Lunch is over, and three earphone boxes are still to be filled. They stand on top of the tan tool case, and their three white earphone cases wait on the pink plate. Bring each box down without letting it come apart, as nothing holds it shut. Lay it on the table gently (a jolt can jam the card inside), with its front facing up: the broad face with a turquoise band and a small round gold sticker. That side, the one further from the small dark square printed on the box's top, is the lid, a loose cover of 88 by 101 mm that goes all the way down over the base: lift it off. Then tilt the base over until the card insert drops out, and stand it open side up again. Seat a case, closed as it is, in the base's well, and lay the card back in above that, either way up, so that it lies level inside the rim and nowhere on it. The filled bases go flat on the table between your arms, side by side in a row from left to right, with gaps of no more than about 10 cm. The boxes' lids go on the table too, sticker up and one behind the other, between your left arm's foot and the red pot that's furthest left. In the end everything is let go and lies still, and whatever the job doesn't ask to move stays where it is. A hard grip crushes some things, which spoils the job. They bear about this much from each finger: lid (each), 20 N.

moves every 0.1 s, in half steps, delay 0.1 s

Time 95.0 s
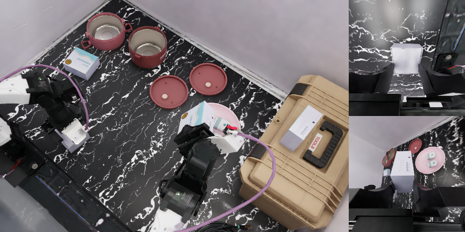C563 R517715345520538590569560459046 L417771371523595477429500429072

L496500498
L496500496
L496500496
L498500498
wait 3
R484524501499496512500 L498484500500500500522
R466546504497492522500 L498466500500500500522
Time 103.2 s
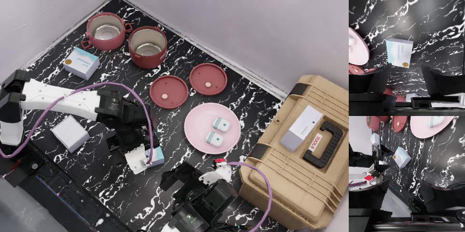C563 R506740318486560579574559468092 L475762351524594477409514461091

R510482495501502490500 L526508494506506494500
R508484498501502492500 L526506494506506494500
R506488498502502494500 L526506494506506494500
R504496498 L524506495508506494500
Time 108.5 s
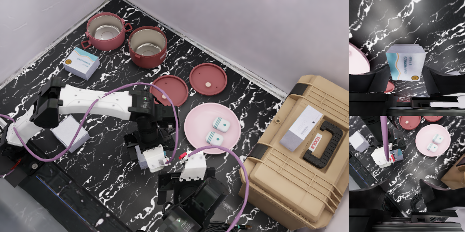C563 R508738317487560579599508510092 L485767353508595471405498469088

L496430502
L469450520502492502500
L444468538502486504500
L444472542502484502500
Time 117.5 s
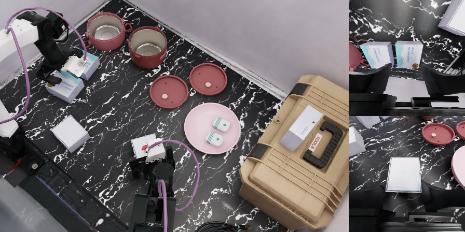C563 R483777352470535589595501531083 L408762421526595486451500413091

R479456511501496508505 L495476484
R464444526505492516500 L498476492
R447440545509488521500 L500476496
R440434560512486527500 L500476498
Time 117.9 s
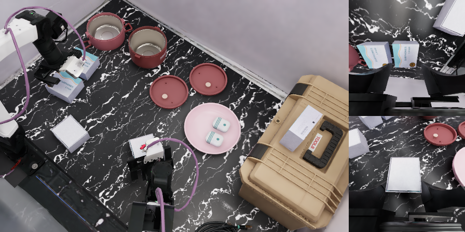C563 R481775351468536588594503533083 L407761419525595483451497413091

R434432564514486531500 L502480500
R430434563514484533500 L502490500
R449440549514488525500
R451432549518488525500
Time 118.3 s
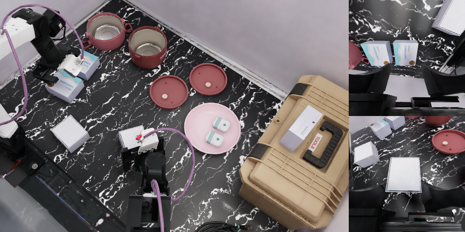C563 R472772358460531586592514538083 L407758419526595485451499413091

R455428549519490523500 L502502502
R453428551519488523500
R461436543519490519500
R468436538517492517500
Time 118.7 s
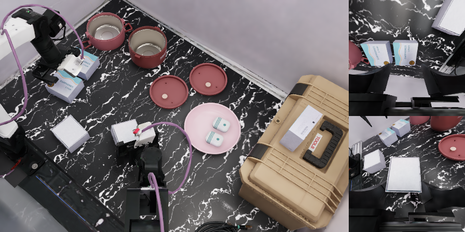C563 R467769362455526585589520541083 L407758419526595485451499413091

R470440534517492515500
R470440534517492515500
R470440534517492513500
R472444532517492513500
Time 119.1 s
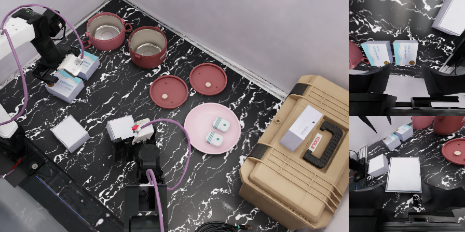C563 R464767364452522585587524543083 L407757419526595485451500413091

R474442532517492513500
R474444532517492513500
R476446530517494511500
R480446525497500540500
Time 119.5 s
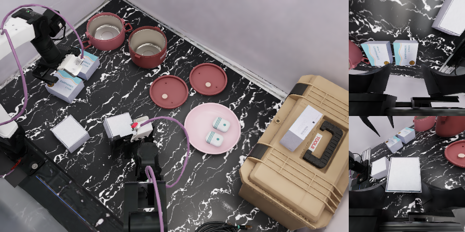C563 R462765366450520585586527544083 L407757419526595485451500413091

R483448523476508572500
R489450523458514597500
R491454521449518611500
R497452520443520618500
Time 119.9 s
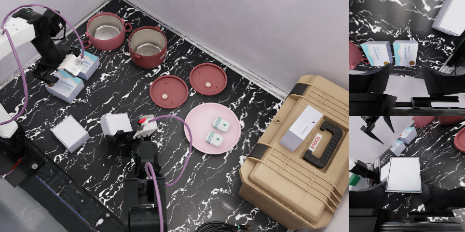C563 R459765366449519584576555533083 L407758419526595484451499413091

R499450520443522620500
R497446520444522622500
R497444522444522622500
R499446522442522622500
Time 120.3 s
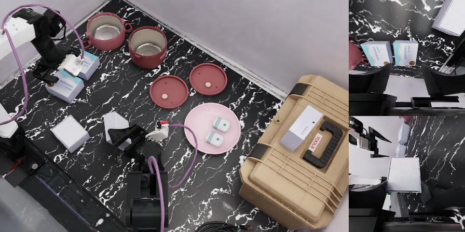C563 R458766366451522585538592499083 L407758419526595484451499413091

R501448522442522622500
R503450520462516591500
R505452518480510559500
R505452516496506532500
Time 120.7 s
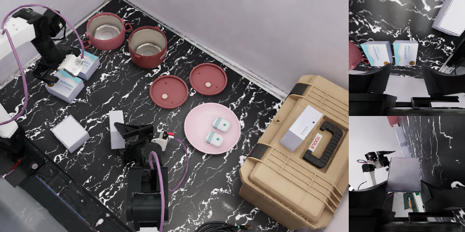C563 R458764367451523584490594468083 L407758419526595484451499413091

R505456514505502520500
R503458514509500511500
R503460514510500507500
R503466512510500505500
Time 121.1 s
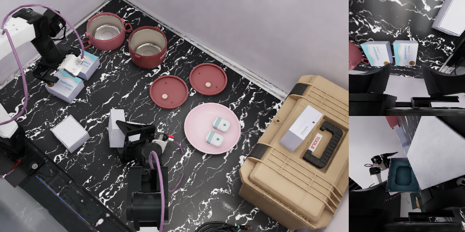C563 R458763367451522584480591465083 L407758419526595484451499413091

R503472512510500503500
R503476510508500501500
R500486506
R500494502
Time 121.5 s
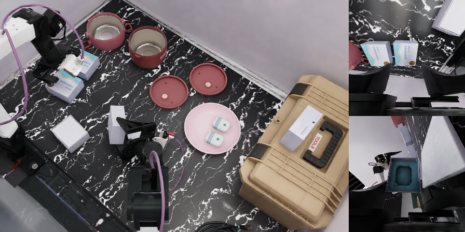C563 R458759369451518585478592468083 L407758419526595484451499413091

hold
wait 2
R500500498525494458500
R500500498549488421500
R500498500571482385500
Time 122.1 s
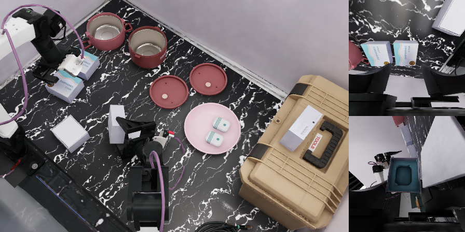C563 R458759369451517585484595472083 L407758419526595484451499413091

R502500502582478369500
R502506502585478358500
R502516500585478354500
R489526485567476380500
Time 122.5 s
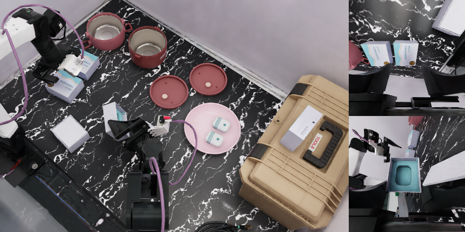C563 R459756370450511586540591512083 L407758419526595484451499413091

R478528471548472405500
R465532458531468426500
R461536446520468439500
R458542441512466443500
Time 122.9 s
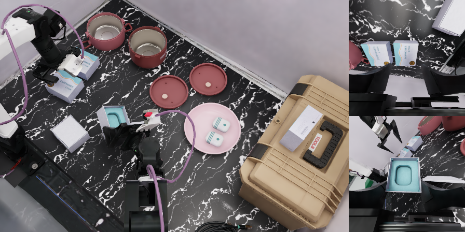C563 R457755368445510583571558541083 L407758419526595484451499413091

R458550435509466447500
R458554433507466447500
R458558431505468448500
R460560430503468448500
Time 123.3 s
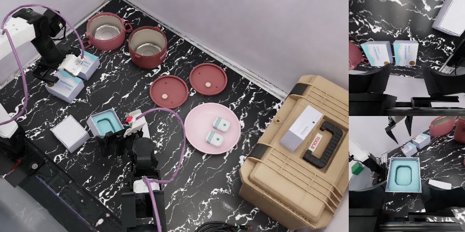C563 R452754363436514575575534557083 L407758419526595484451499413091

R460560430503468448500
R466564432503468452500
R470570434501470454500
R476582441497474460500
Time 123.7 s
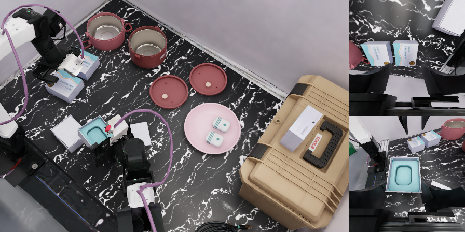C563 R446755356430522568571513569083 L407758419526595484451499413091

R481592445496480464500
R489606455492486474500
R496616464489492483500
R502616474489496487500
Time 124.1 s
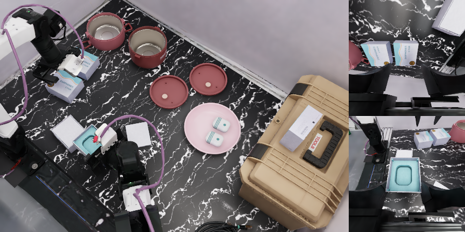C563 R443762352427529562565501576083 L407758419526595484451499413091

R501600478491498491500
R499572482498498494500
R497552486
R497542486
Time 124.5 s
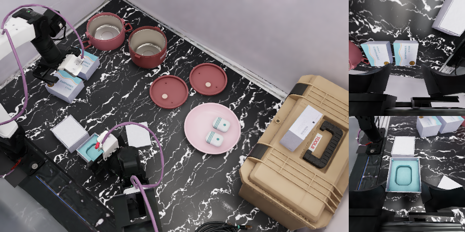C563 R443773350427533560564502577083 L407758419526595484451499413091

R499538482496498494500
R499534480494498494514
R499536478492498495509
R499536478492498495508
